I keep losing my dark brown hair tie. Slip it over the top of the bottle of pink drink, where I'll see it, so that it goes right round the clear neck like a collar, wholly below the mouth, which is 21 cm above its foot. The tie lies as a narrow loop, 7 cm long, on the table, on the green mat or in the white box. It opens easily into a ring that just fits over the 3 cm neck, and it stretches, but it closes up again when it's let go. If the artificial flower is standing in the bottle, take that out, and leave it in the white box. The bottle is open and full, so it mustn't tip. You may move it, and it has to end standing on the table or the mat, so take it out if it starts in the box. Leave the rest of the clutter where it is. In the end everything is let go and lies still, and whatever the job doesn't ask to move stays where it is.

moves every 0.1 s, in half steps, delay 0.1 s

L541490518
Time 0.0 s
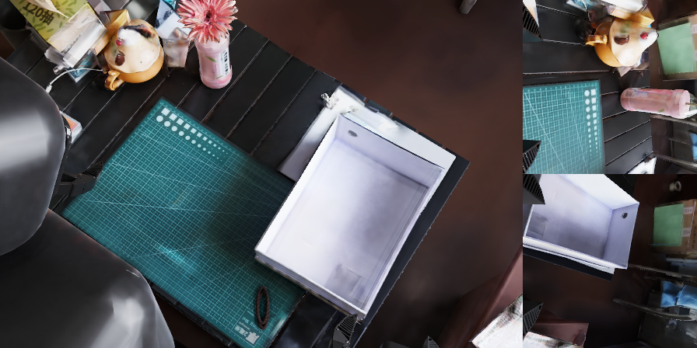C569 R543727284527558577595498468094e464662185 L425757364553560559574501433095e346670276

L582480536
L609466551e530550558
L606468550e530550568
L600476553
L595478556505500496500
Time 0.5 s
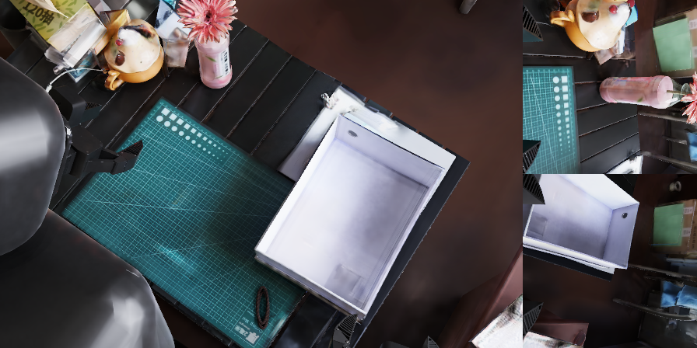C569 R543727284527558577595498468094e464662185 L444753373552561559574501433095e352679286

L583488564512488490500
L575496566520480484500e564536543
L568508564522478482500e563532552
L561512569523478484500
L560512570524478483495
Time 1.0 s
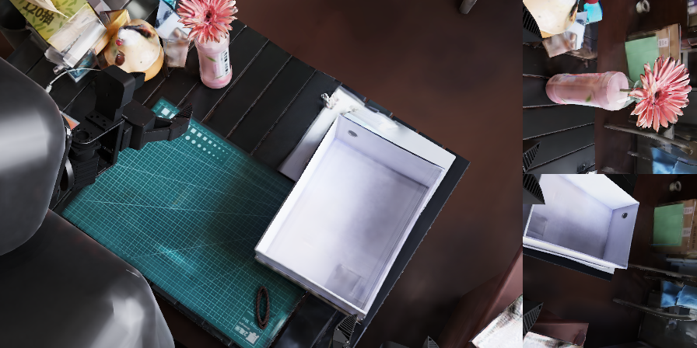C569 R543727284527558577595498468094e464662185 L462751390549545575583501444095e368688296

L558514571523478484495e606522566
L536514543512486490500e562512553
L517506514
L502504499
hold
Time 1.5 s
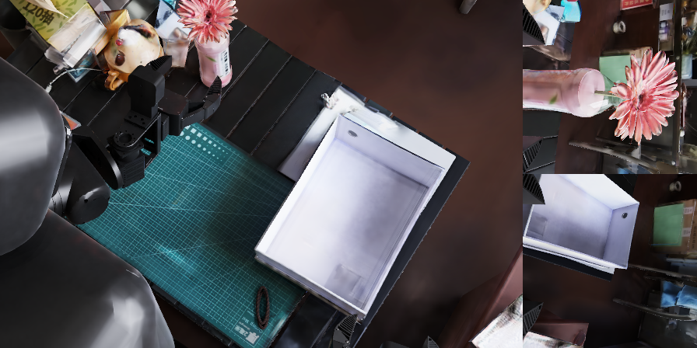C569 R543727284527558577595498468094e464662185 L471753400543530585589499455090e385692306

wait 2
L512508521
L524516545
L531516557
L528516557e541494572
L523514543500500503490e526492567
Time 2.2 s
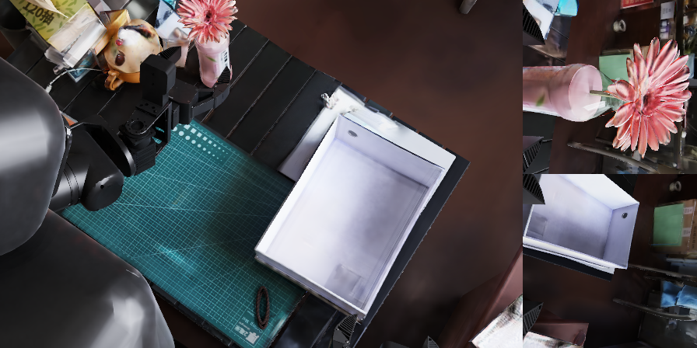C569 R543727284527558577595498468094e464662185 L475755407543530585589499455090e391693311

L518506534503502503490
L517506524500502500486
L515510524500502500490
L508504519500500500494e516492529
L502500509e502496519
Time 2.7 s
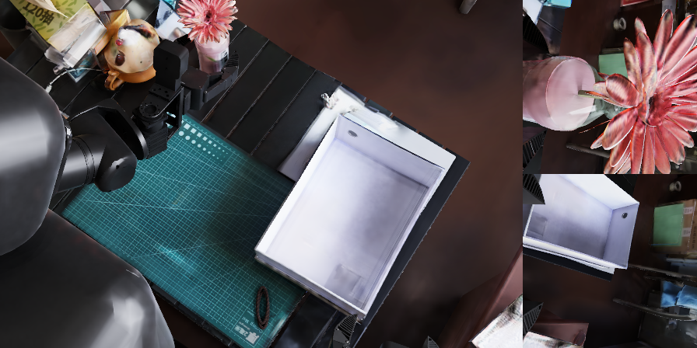C569 R543727284527558577595498468094e464662185 L479759416543531585589499455075e398691322

hold
hold
hold
L502502499500500500460
L500502500500500500460
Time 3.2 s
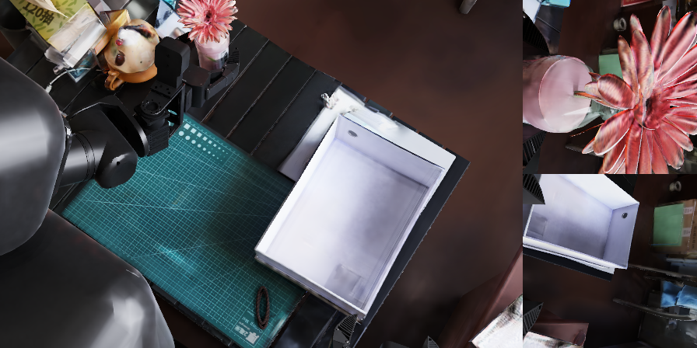C569 R543727284527558577595498468094e464662185 L480758416543531585589499455074e399690324

L500500500500500500460
L500500500500500500460
L500500500500500500460
L500500500500500500460
hold
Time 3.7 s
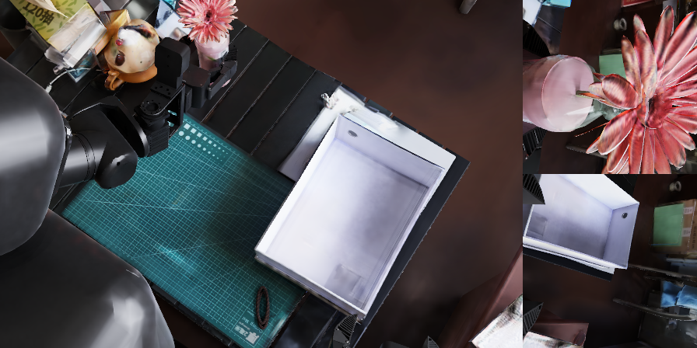C569 R543727284527558577595498468094e464662185 L480759416543531585589499455061e398690324

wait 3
L500492500
L500486500
R478494518506496511493e533486478 L503472482
R458486537511490522493e548484473 L509460464
R447486543512486527488 L517464442503512497490e439502498
R447482546514488527490 L519474432503524497490e431498510
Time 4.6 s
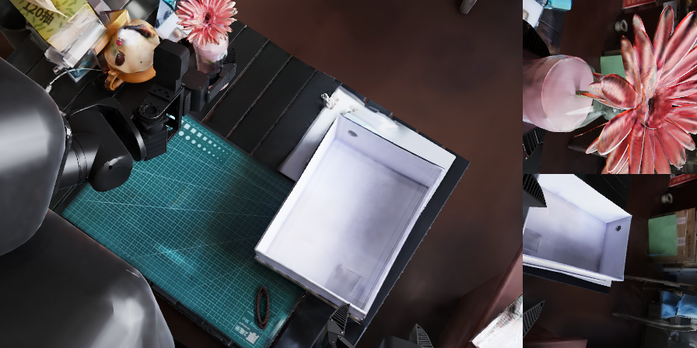C569 R538725288518556581595510472089e470660183 L480755411543532584589500454061e391691321

R448482547514488527487e537502495 L518484424502534499490
R448482547513488525491e545502494 L521490415500538497490
R449488545510488525487 L517492416500538497490
R447490546513488528491 L514492419502536499490
R450492546514488527487 L517490419502536499490
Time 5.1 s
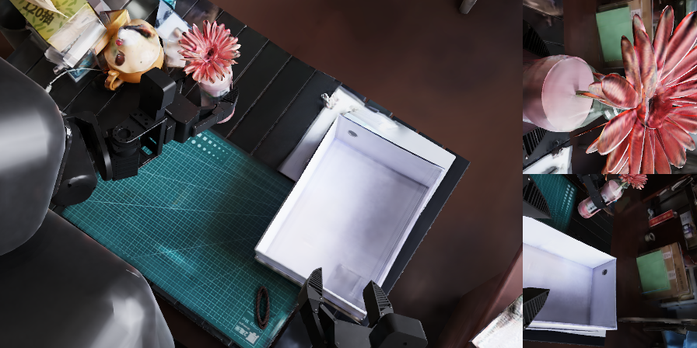C569 R526721299499549587593533483074e476662183 L483753394564532570574500433061e377690322

R451496545514490527491 L518490418500538497490
R450500546513490528491e530522517 L517490419500538497490
R450502546513488528495e532524520 L517490419502538499490
R449506545513488525494 L518490418502538499490
R447508546514488527495 L517488419502536496490
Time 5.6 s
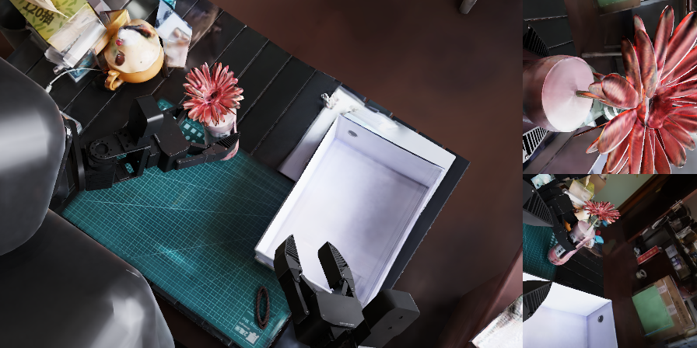C569 R513720310479535591583556497059e482668187 L486753373583532545547500412061e367687325

R447510546513488528494 L516492425502532496490
R450512546513490528500 L515498433500530497490
R450512546513490528494 L512512451500518497490
R448514547513488528500e520532543 L507520468
R448514547514488527494e522530546 L508518481
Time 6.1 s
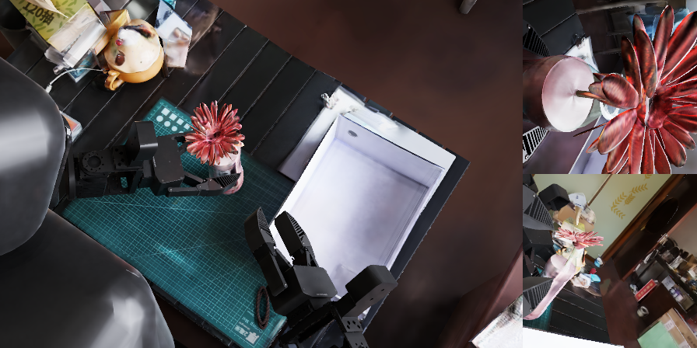C569 R498722323462515591564576514051e484677198 L489756354592531521523500403061e366686326

R449516545513488528500 L506510492
R469510528507494518500 L504502502
R489504512 L504502502
hold
Re513498497
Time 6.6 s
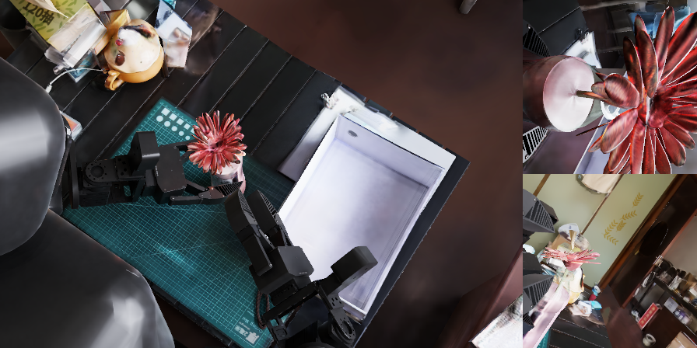C569 R491724329455502590551583523046e487682206 L489758352593530521523500403061e369688325

Re513498497
hold
hold
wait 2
R492500522500500500493
R483500545500500500493
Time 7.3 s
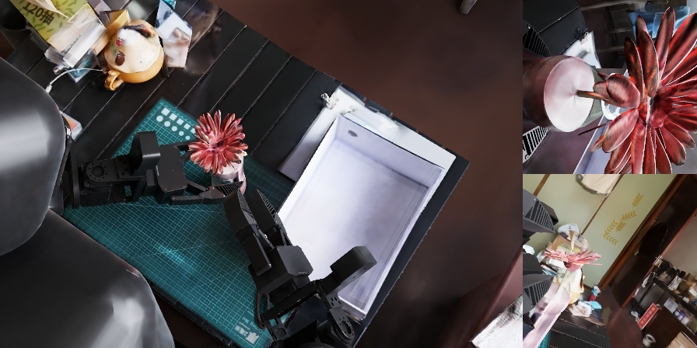C569 R490724330456502590551583523046e488682206 L490758353593530521522500403062e369688325

R478496549501500502490
R480498542501500502493
R484502531500500500491e517506517
R486500527500498500494e523504512
R487502521499498498492
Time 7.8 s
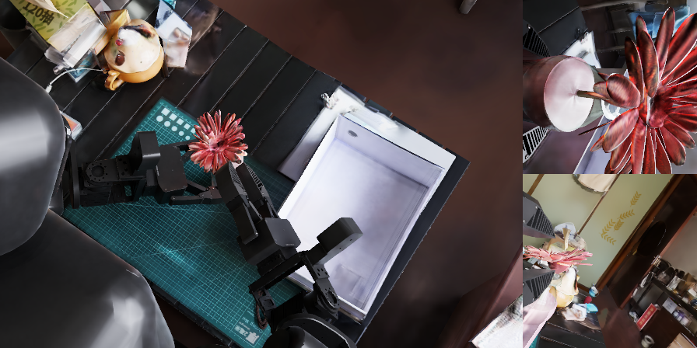C569 R486724340456502590551583523033e488685212 L490758353593530521522500403062e369688325

R488500523500500500495
R490500513
R495500504e511500501
R496500501e510498497
R494500499
